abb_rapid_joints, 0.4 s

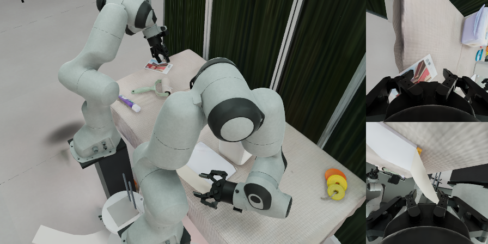R joints -12 16 -15 -155 36 100 -63, 186 -211 86, -42 84 -36, -78 -53 -33, 60. L joints 24 46 22 -94 -46 107 16, 508 560 27, 7 -57 -82, 10 -81 57, 85. Camera -205 -661 1092, 38 55 -74, 83 -56 1
T_ROB_R: MoveAbsJ [-12.3,16.2,-15.0,-154.6,36.1,100.4,-63.1], vmax, fine, tool0;
T_ROB_R: g_MoveTo 60.1;
T_ROB_L: MoveAbsJ [23.6,46.2,21.6,-94.0,-46.0,107.2,15.9], vmax, fine, tool0;
T_ROB_L: g_MoveTo 84.9;

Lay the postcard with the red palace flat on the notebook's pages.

T_ROB_R: g_MoveTo 59.7;
T_ROB_L: MoveAbsJ [24.7,46.8,21.8,-92.6,-45.6,105.9,16.1], vmax, fine, tool0;
T_ROB_L: g_MoveTo 81.1;
